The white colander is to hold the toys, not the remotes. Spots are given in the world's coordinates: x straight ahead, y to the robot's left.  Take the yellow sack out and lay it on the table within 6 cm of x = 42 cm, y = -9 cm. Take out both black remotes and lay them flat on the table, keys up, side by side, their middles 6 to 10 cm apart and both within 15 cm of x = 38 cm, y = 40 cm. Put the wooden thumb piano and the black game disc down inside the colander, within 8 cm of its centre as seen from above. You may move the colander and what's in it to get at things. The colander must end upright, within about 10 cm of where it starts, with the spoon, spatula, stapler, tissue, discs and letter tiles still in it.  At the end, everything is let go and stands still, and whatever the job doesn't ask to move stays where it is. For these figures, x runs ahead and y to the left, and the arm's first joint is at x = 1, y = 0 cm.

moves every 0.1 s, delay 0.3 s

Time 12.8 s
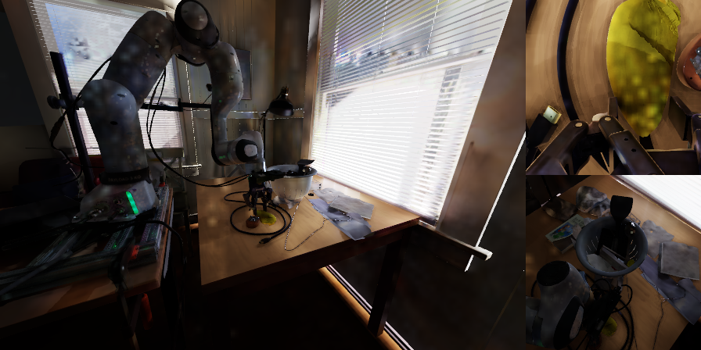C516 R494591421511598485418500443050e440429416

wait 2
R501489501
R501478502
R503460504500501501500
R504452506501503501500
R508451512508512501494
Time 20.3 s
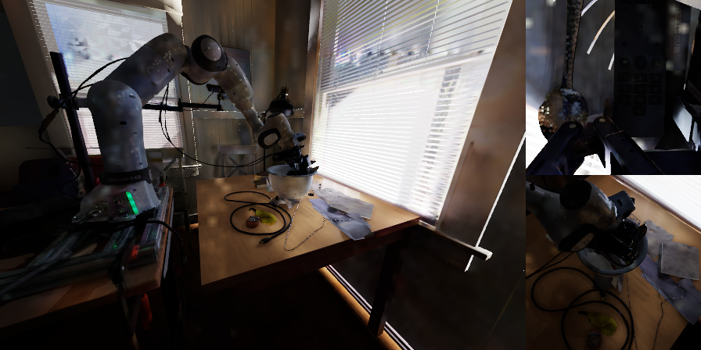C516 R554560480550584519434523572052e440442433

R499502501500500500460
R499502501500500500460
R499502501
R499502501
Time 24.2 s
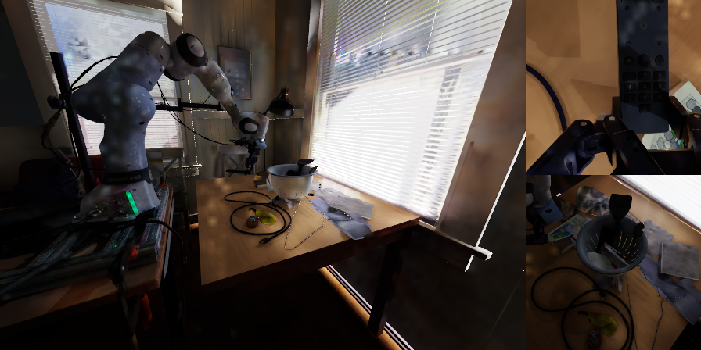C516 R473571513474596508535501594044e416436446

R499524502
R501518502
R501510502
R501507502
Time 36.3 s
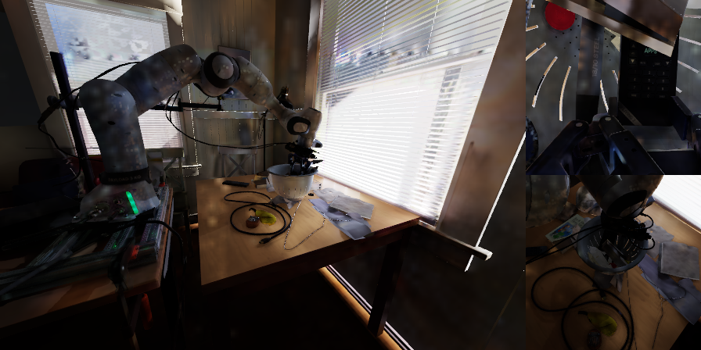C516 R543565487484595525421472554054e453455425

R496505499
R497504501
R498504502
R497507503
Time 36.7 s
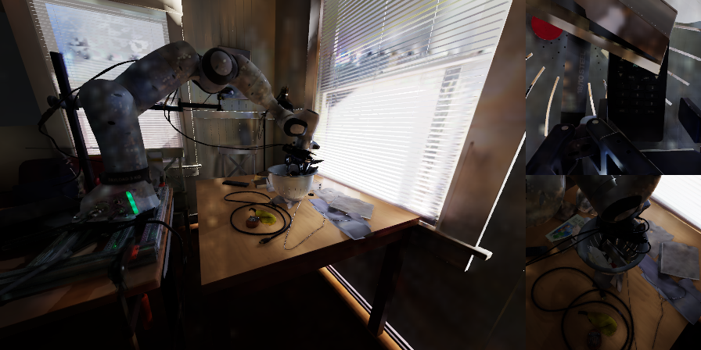C516 R539566487483595526420471553066e452453425

R498506503
R499505502
R499503502
R499502502500500500460
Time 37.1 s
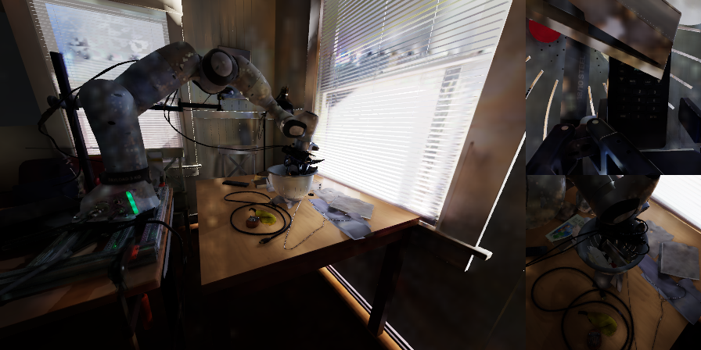C516 R539569487483595526420471553066e452453425

R499501501500500500460
R499500501500500500460
R498501501500500501460
R498501501500500501460
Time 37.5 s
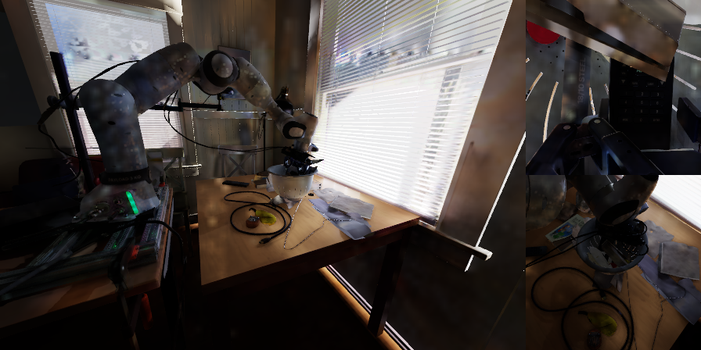C516 R539569487483595526420471553060e453454425

R499501501500500500460
R499500500
hold
hold
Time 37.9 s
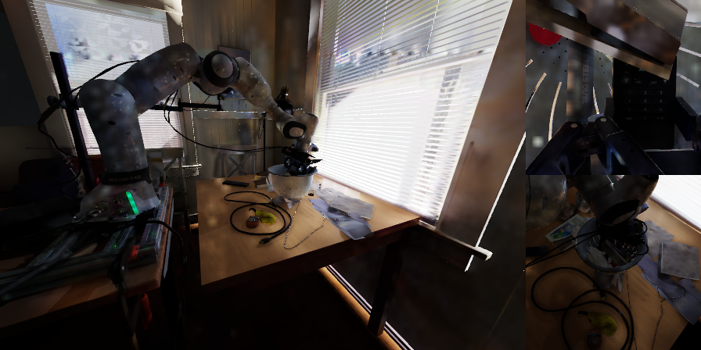C516 R539569488483595526420471553056e453454425

hold
hold
R498493498505500496490
R497485497511500491490
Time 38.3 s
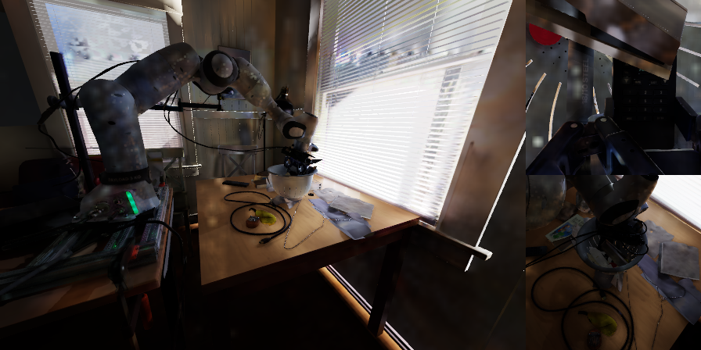C516 R539569488483595526420471553056e452453425

R497479496515500487490
R498477495515500487490
R502475499514500488490
R505472503514500488490
R510469509514500488490
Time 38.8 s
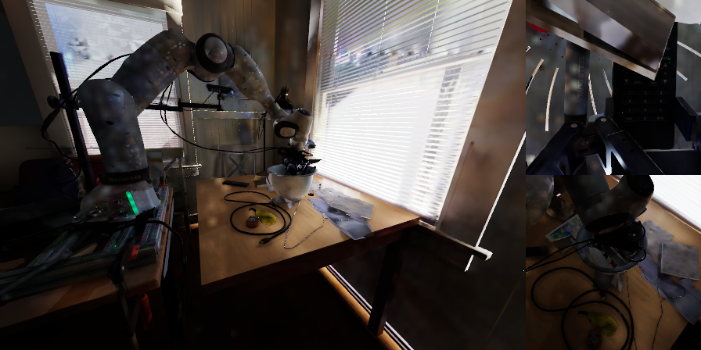C516 R537563487497591542416475548056e449441419

R512470511514500488490
R515470513510500491490
R518468517506500494490
R517464518503501497490
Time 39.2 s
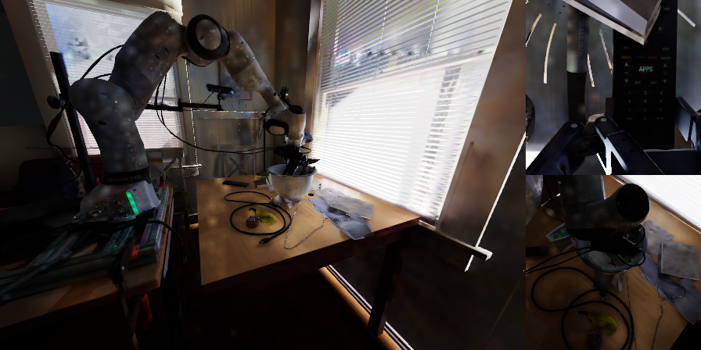C516 R539553489510582557413480545056e447434413

R515465515
R507463502498503501490
R502457496496505503490
R493461494494506503490
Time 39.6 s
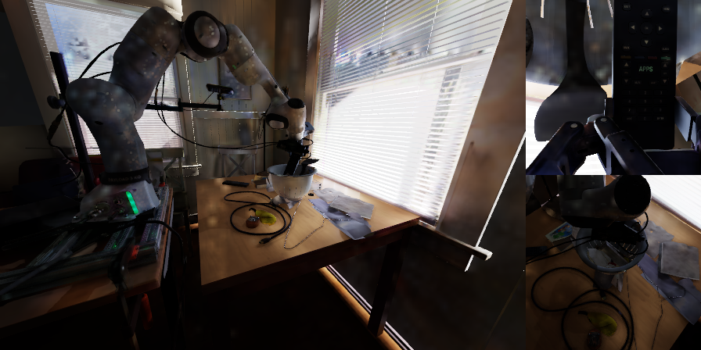C516 R544541496516576563412482544056e446432411

R489470495494506503490
R487487495490511506490
R486494496487516509490
R480501499484519510490
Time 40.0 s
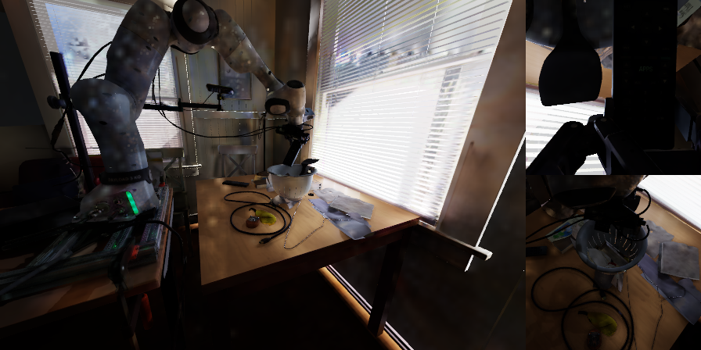C516 R543525496517580558416481551056e438425412

R476505499483520511490
R475509496482520511490
R476507497482520511490
R476508499483520510490
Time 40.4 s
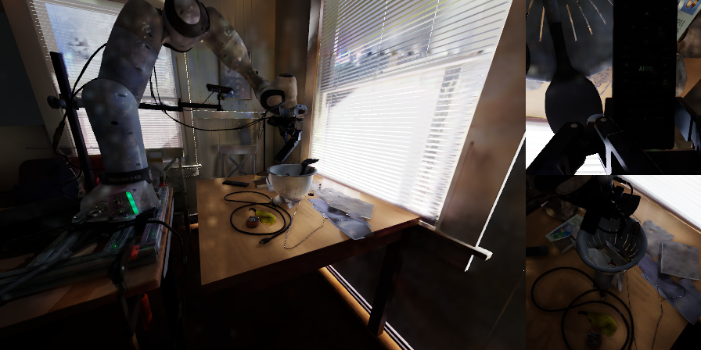C516 R535525495516591538433481572056e430421417

R476509500484519510490
R468513500491518509490
R461516500496517509490
R452521499499517508490
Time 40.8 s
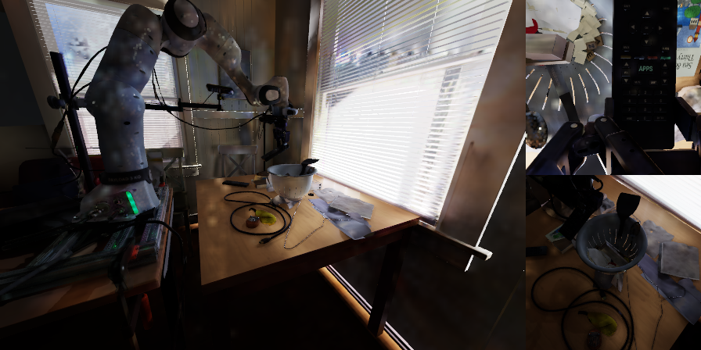C516 R520531495505599509464494593056e425421424

R449522501499518509490
R448522503499519509490
R450522503499519509490
R450522503499518509490
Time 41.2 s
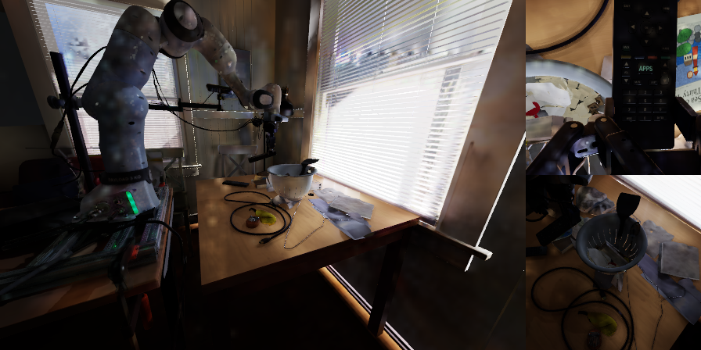C516 R500540496492600505490494599056e421421427

R448522503499518509490
R452525504499518509490
R454528505499519509490
R462536506500511505490
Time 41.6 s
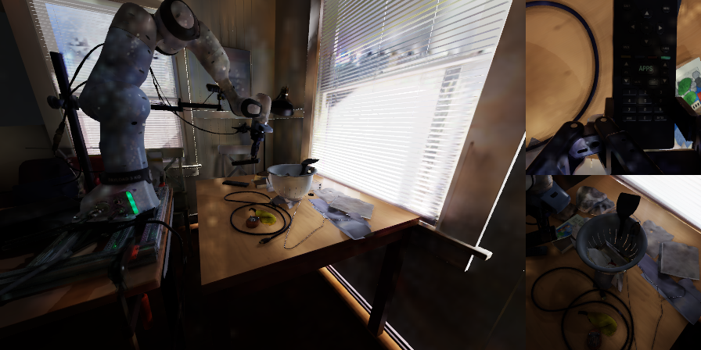C516 R480549497480598506515497599056e418419427

R468544506
R475548507
R479548508
R491540507
